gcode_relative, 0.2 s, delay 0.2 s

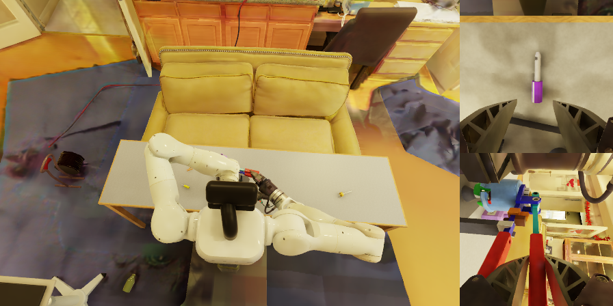R 348 -97 389, 72 68 -12, 4 13 99, 15. L 276 15 266, 3 0 -100, 3 100 0, 41. Camera -164 -8 1500, 49 3 -87, 6 -100 0

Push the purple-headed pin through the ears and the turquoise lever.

T1 G91 G1 X0.0 Y0.0 Z0.0 A0.0 B0.0 C0.0 S0.0
T2 G91 G1 X1.1 Y-0.1 Z-9.4 A-0.2 B0.2 C0.0 S30.0
